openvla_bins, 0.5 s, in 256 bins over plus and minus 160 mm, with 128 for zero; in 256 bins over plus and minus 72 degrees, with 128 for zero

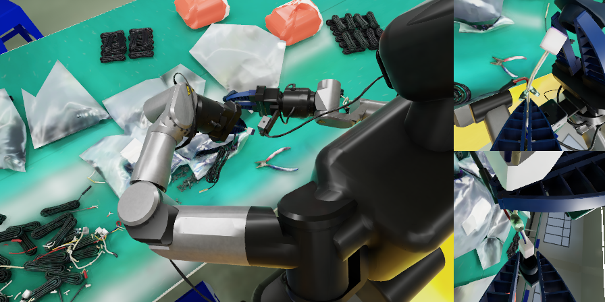R 16 -159 930, -96 -5 29, -24 -41 -88, 24. L 50 -68 878, 64 13 76, 48 -84 -25, 2. Camera 963, 0 -50 -87

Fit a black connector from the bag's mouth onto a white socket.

126 135 126 127 129 127 0 127 128 128 128 128 128 0
